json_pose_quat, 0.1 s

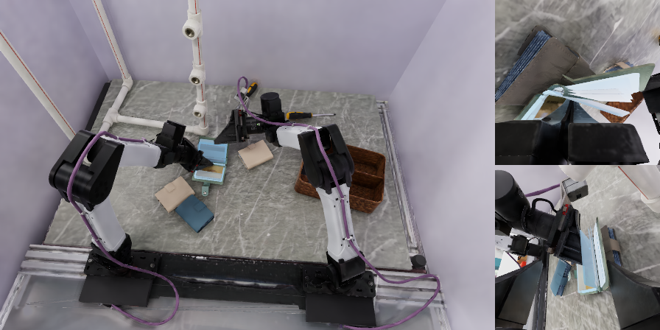R 395 67 114, -7 98 -16, 60 -9 -80, 88. L 352 108 36, 48 -43 -76, 57 -50 65, 0. Camera -180 -46 910, 52 2 -85, 7 -100 2
{"right": {"position": [0.395, 0.067, 0.114], "rotation": [0.621, -0.716, -0.263, -0.178], "gripper": 0.088}, "left": {"position": [0.352, 0.108, 0.036], "rotation": [0.315, 0.855, 0.388, 0.140], "gripper": 0.000}}

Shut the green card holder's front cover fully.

{"right": {"position": [0.402, 0.067, 0.111], "rotation": [0.620, -0.716, -0.262, -0.184]}, "left": {"position": [0.370, 0.107, 0.046], "rotation": [0.321, 0.836, 0.416, 0.157]}}
